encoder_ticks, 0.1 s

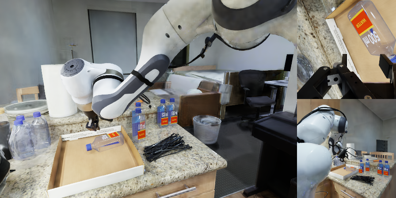R joints 15 39 21 -87 -69 132 19, 725 327 154, 60 -26 -76, -62 45 -64, 57. Camera 10 431 438, 87 -43 -25, -44 -90 -1
2214,2495,2291,1056,1267,3546,2263,57

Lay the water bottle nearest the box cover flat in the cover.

2170,2380,2261,887,1203,3669,2487,57
